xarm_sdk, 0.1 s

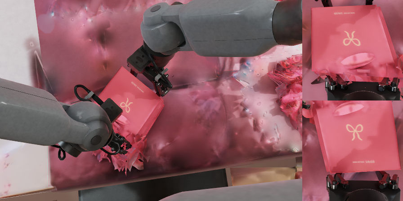R 415 -3 10, -12 14 -98, 75 66 0, 80. L 296 90 12, 13 -14 -98, -75 -66 0, 81. Camera 116 16 1076, 24 -3 -97, -11 -99 0
right.set_servo_cartesian([415.3, -3.0, 10.5, -179.9, -10.8, 131.1])
right.set_gripper_position(762)
left.set_servo_cartesian([295.6, 89.9, 12.2, -180.0, -11.1, -48.8])
left.set_gripper_position(766)

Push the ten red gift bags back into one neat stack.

right.set_servo_cartesian([412.3, 0.0, 10.9, -179.9, -11.1, 131.3])
right.set_gripper_position(771)
left.set_servo_cartesian([296.7, 89.6, 12.8, -179.9, -11.3, -48.7])
left.set_gripper_position(772)
